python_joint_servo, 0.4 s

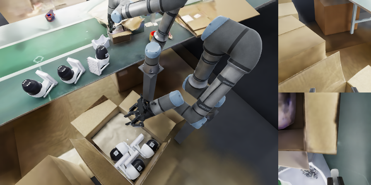R joints -153 -77 -127 -54 95 136, 95 -697 190, 18 -15 -97, 32 94 -9, 8. L joints -89 -93 -143 21 64 17, 503 36 210, 74 -42 -52, -50 -87 0, 44. Camera 656 313 995, -35 -40 -85, -75 66 0
right.servo_j([-2.668, -1.338, -2.210, -0.940, 1.660, 2.371])
right.gripper.move(0.008)
left.servo_j([-1.547, -1.630, -2.496, 0.366, 1.112, 0.302])
left.gripper.move(0.044)

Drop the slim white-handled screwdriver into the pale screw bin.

right.servo_j([-2.633, -1.697, -1.787, -1.138, 1.682, 2.238])
right.gripper.move(0.000)
